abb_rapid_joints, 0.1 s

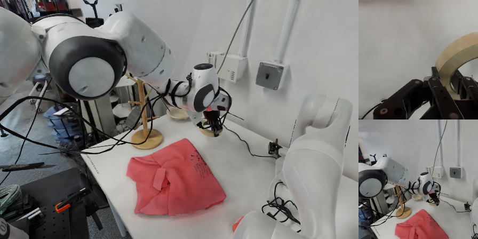R joints -3 54 15 -80 -23 149 37, 792 114 81, 30 1 -96, 23 97 8, 22. Camera 292 -408 598, 43 73 -53, 86 -50 0
MoveAbsJ [-3.2,54.5,14.8,-79.8,-23.3,148.9,36.6], vmax, fine, tool0;
g_MoveTo 22.1;

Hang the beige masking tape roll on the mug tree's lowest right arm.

MoveAbsJ [-13.5,49.4,24.9,-87.6,-13.4,144.3,29.8], vmax, fine, tool0;
g_MoveTo 0.0;
